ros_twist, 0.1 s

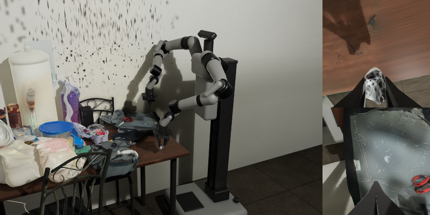R 322 -153 161, 0 0 -100, 98 -17 0, 0. L 367 212 55, 4 -1 -100, -98 17 -4, 24. Camera 911 1702 867, -32 -88 -34, -94 34 0

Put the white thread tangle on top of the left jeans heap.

right_twist: {linear: {x: 0.000, y: 0.000, z: 0.000}, angular: {x: 0.00, y: 0.00, z: 0.00}}
right_gripper: {position: 0.000}
left_twist: {linear: {x: 0.124, y: 0.002, z: 0.247}, angular: {x: 0.04, y: -0.41, z: 0.02}}
left_gripper: {position: 0.019}
